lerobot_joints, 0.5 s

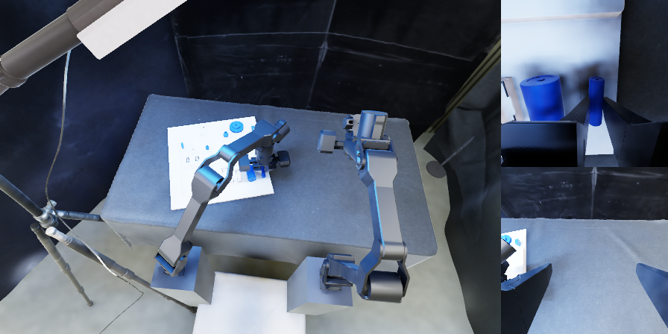R joints 1 71 74 -44 0 1, 357 -246 286, 77 2 -64, 1 -100 -2, 86. L joints -35 134 112 -68 0 -47, 371 -10 27, 0 0 -100, 22 -98 0, 11. Camera -168 7 952, 51 3 -86, 8 -100 2
{"right_j1.pos": 0.7, "right_j2.pos": 70.6, "right_j3.pos": 74.4, "right_j4.pos": -43.6, "right_j5.pos": -0.5, "right_j6.pos": 0.7, "right_grip.pos": 100, "left_j1.pos": -34.8, "left_j2.pos": 134.4, "left_j3.pos": 112.5, "left_j4.pos": -68.0, "left_j5.pos": 0.2, "left_j6.pos": -47.3, "left_grip.pos": 13}

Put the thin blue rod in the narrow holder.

{"right_j1.pos": 0.7, "right_j2.pos": 70.6, "right_j3.pos": 74.4, "right_j4.pos": -43.6, "right_j5.pos": -0.5, "right_j6.pos": 0.7, "right_grip.pos": 100, "left_j1.pos": -30.1, "left_j2.pos": 122.6, "left_j3.pos": 103.9, "left_j4.pos": -71.4, "left_j5.pos": 0.1, "left_j6.pos": -44.3, "left_grip.pos": 0}
